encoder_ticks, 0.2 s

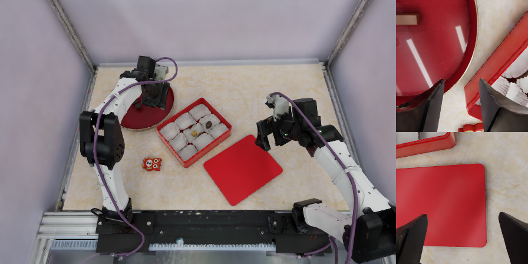R joints 13 62 51 -37 -19 -10, 265 -197 167, 53 46 -71, 54 -83 -14, 88. L joints -11 114 95 -45 6 4, 445 206 105, 40 -19 -90, -29 -95 7, 44. Camera -158 16 959, 49 3 -87, 1 -100 -3
2191,2752,2627,1629,1833,1936,88,1919,3340,3133,1530,2116,2093,44

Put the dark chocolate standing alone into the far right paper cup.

2191,2752,2627,1629,1833,1936,89,1973,3384,3203,1477,2081,2079,56
